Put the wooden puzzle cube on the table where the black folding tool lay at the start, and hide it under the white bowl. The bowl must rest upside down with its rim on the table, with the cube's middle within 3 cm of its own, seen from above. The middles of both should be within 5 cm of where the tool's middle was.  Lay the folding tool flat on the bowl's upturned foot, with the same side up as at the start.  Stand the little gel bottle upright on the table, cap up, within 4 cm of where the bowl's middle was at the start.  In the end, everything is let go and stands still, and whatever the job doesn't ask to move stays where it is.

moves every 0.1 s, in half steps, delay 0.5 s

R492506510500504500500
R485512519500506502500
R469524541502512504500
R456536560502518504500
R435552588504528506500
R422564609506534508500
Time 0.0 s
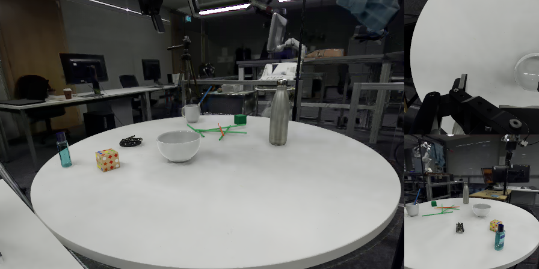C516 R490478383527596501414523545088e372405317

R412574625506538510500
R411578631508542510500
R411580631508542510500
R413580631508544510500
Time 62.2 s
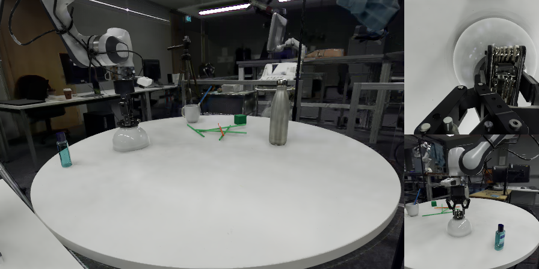C516 R425551473500600500509500400044e402423375

hold
hold
hold
hold
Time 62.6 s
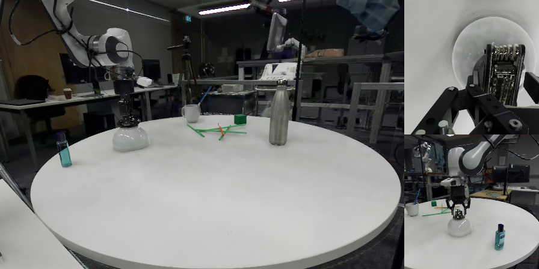C516 R425551472500600500509500400062e402423375

hold
hold
hold
R500474498
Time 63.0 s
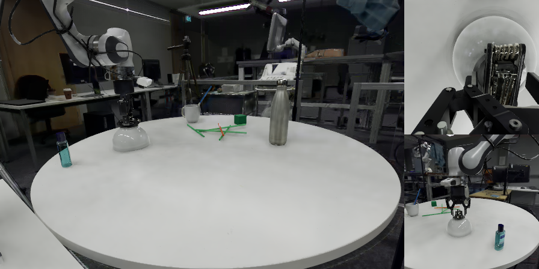C516 R424551473500600500509500400064e402423375

R498446496
R479408473500514498524
R460376447500528498524
R433380410500550496521
R411398377500566494511
R398434350500576494500
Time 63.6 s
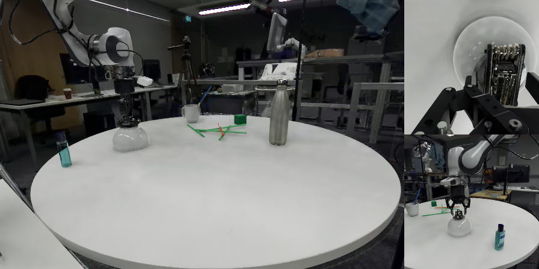C516 R425550473499600500508500400064e402422374

R394462338498580492500
R396482334500582492500
R398490340502584490500
R402496345506584490500
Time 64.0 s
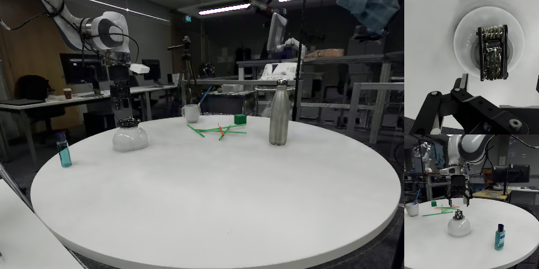C516 R419536470497600500494500400086e396416367

R407500351508584488500
R425510373508574488500
R442518392510564488500
R473514429510542488500
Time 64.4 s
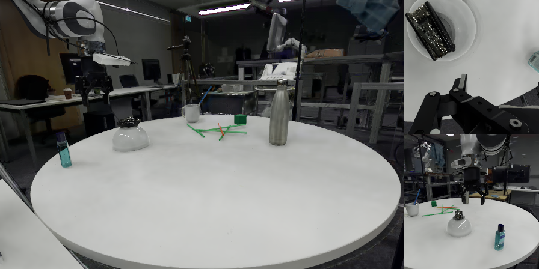C516 R402530451496600497457495410088e382408351

R494508458510526490500
R507500482510516492500
R510498496510510494500
R508498500510508494500
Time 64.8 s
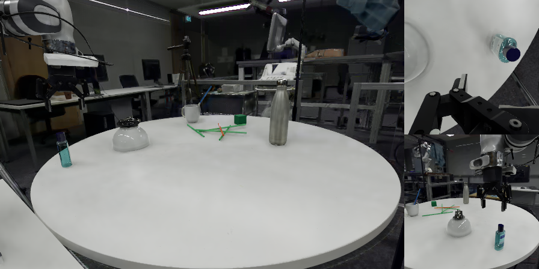C516 R386531432496600495427494432088e370405335

R508500500510506494500
R506498496508504496500
R504498494506502496500
R502496496
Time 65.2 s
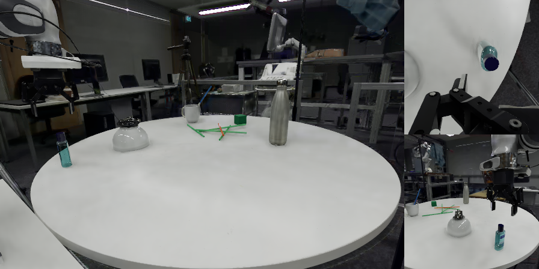C516 R383533425498600496419496441088e365405328

hold
hold
hold
hold
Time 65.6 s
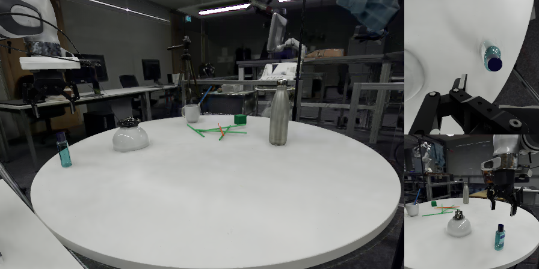C516 R384533425500600499418499443088e364405327

R498504502
R498504502
R498504502
R498504502
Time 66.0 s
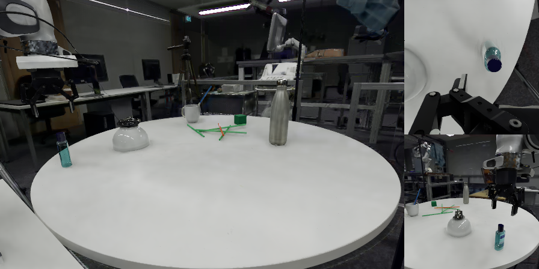C516 R385532424501600501417501444088e363406324

R498504502
R498502502
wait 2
R500500504
R500498504
R500498504
R500498504
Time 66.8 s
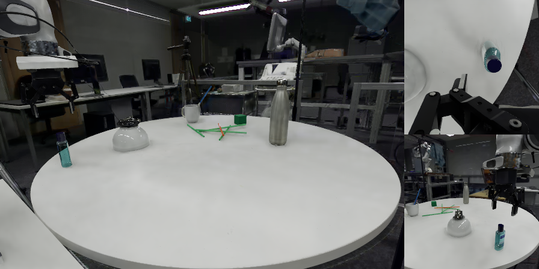C516 R384533424501600501417501444088e364406325

hold
hold
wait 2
R502522500
R502544500500502500500
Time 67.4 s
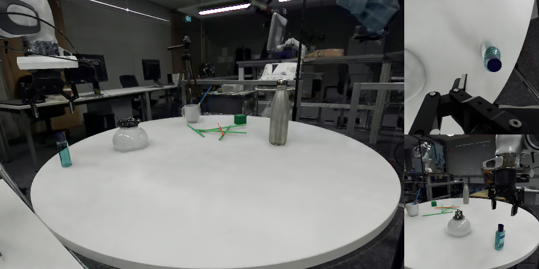C516 R384533424501600501417501444088e364405325

R502578498
R504604496
R504608492498504500469
R504602494496504498469
R504582496496504498472
R504564498498504496482
R504548498500504498492
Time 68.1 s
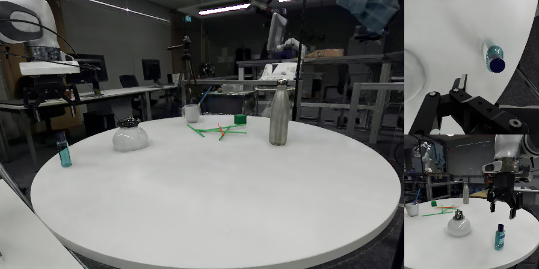C516 R384538426500600502417501444088e367405330

R504534500
R506526498
R506520498
R506512498
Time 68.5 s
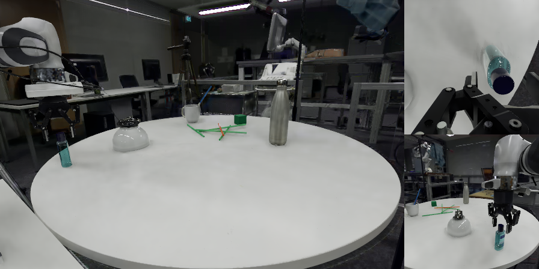C516 R384552425499600500417499444060e373405342

R504506498
R504502498
R506500498
R506500498500502496460
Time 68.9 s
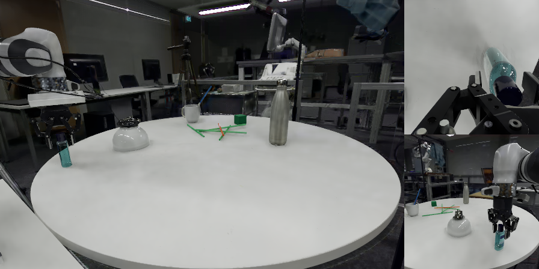C516 R384557425498600500417499445056e377406348

R504500498500502496460
R504500498500500498460
R502500498500500498460
R502500498500500500467
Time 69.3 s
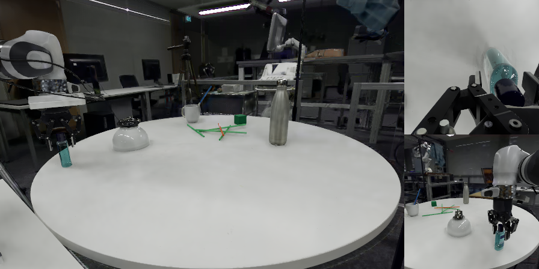C516 R384558425498600500417498445056e378407349

R502500498500500500469
R502500498500500500469
R502500498500500500469
hold
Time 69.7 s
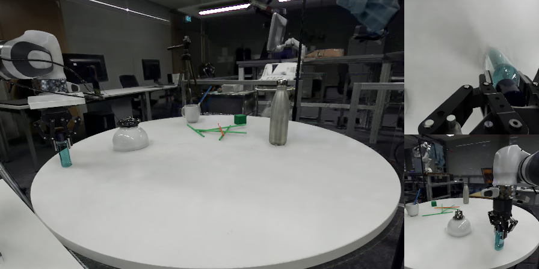C516 R385558425500600500416500445033e378407349

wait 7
R518480499
R536460501500504500490
R578450503500508500490
R614442506498512500490
R638448509498514500490
R649458513498514502490
R649470517496514502490
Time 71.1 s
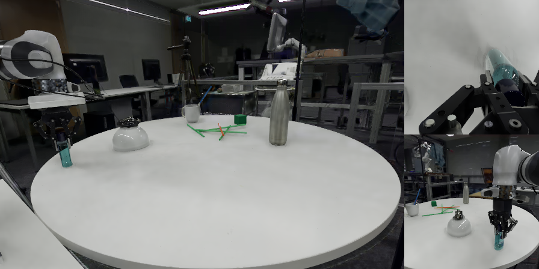C516 R385558425500600500416500446031e378407349

R649480517496514502490
R649490521494512504490
R649498525494512506490
R653502526494512506490
